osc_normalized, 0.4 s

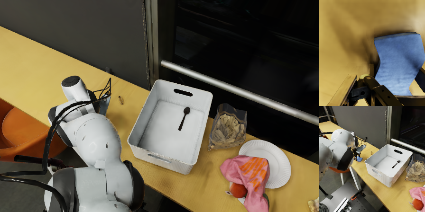R 572 522 9, 1 0 -100, -94 -33 -1, 63. Camera 231 -3 918, 53 24 -81, 41 -91 -1

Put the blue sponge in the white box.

[0.003, -0.037, 0.128, -0.009, 0.010, 0.000, 0.49]
